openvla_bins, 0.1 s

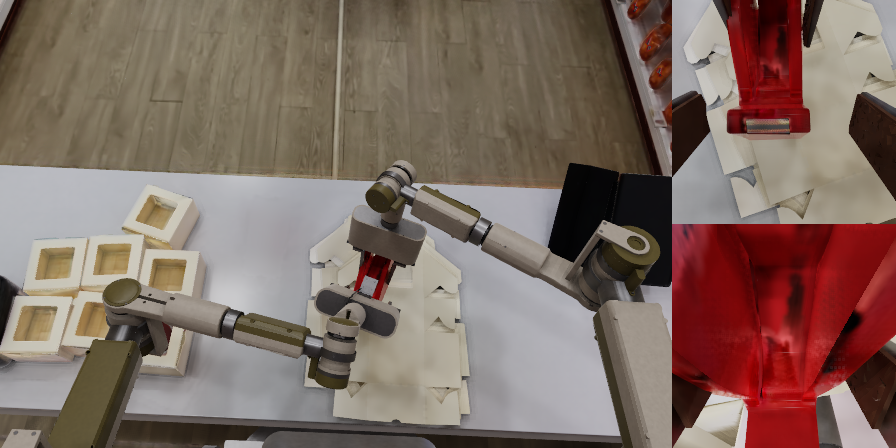R 89 106 1212, -11 66 75, 93 33 -15, 58. L 64 157 1124, 18 0 98, 93 34 -17, 84. Camera 1284, 2 -47 -88

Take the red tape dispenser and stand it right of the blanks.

128 125 121 128 128 128 122 125 129 114 128 128 128 255
